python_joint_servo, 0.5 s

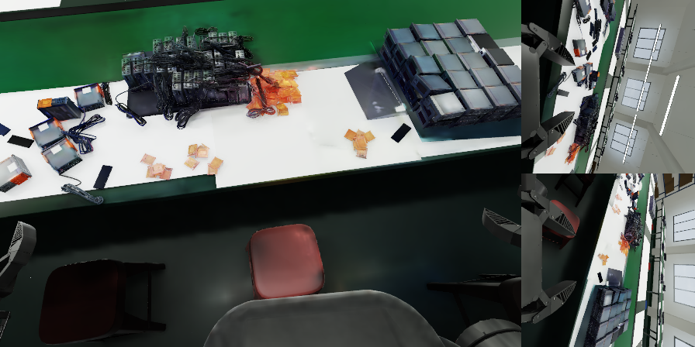R joints 37 -25 -79 -151 -28 71 70, 256 -452 222, 75 28 -59, 34 -94 -2, 94. L joints 29 13 58 -132 47 39 -28, 364 502 188, 99 -5 -12, -2 -97 23, 94. Camera 140 24 734, 42 -6 -91, -15 -99 0
right.servo_j([0.645, -0.432, -1.378, -2.633, -0.486, 1.245, 1.216])
right.gripper.move(0.094)
left.servo_j([0.498, 0.220, 1.012, -2.310, 0.828, 0.685, -0.490])
left.gripper.move(0.094)

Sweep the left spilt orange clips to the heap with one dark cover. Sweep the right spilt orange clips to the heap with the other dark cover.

left.servo_j([0.290, 0.260, 0.765, -2.183, 0.942, 0.736, 0.000])
